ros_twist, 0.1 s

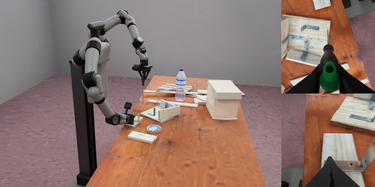R 265 -53 37, 2 93 -36, 100 -2 0, 0. L 294 117 283, 0 0 -100, -95 30 0, 24. Camera 923 -1647 847, -33 88 -34, 94 35 0

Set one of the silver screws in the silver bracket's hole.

right_twist: {linear: {x: -0.001, y: -0.003, z: -0.016}, angular: {x: 0.00, y: 0.00, z: 0.00}}
right_gripper: {position: 0.000}
left_twist: {linear: {x: 0.000, y: 0.000, z: 0.000}, angular: {x: 0.00, y: 0.00, z: 0.00}}
left_gripper: {position: 0.013}
